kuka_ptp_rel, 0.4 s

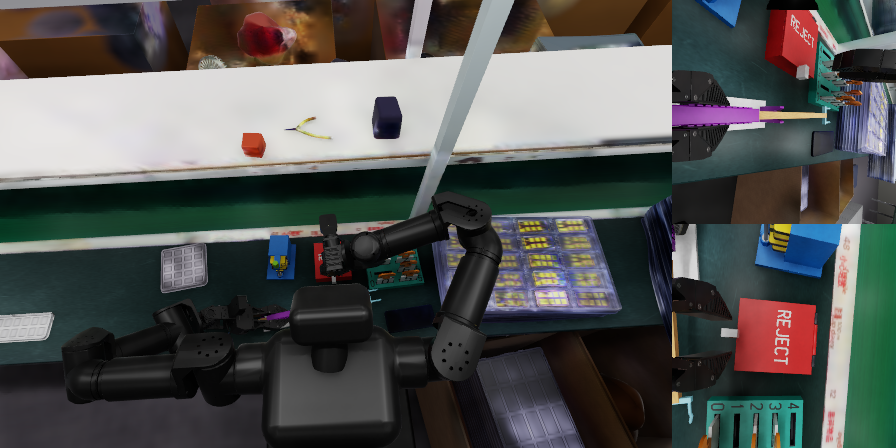R joints -101 -32 111 -130 -163 -9 -71, 326 -21 126, 17 4 -98, 9 -100 -2, 37. L joints -62 92 -116 -122 33 -17 -23, 209 152 40, 13 -82 -55, -99 -17 1, 20. Camera -108 -19 1274, 47 -1 -89, -6 -100 -2

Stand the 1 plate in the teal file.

R: PTP_REL {A1 -9.57, A2 -19.29, A3 2.59, A4 0.62, A5 23.27, A6 29.82, A7 21.99}
R: GRIP(38.1)
L: PTP_REL {A1 -4.84, A2 13.69, A3 8.43, A4 -16.34, A5 6.89, A6 11.95, A7 -7.92}
L: GRIP(0.0)
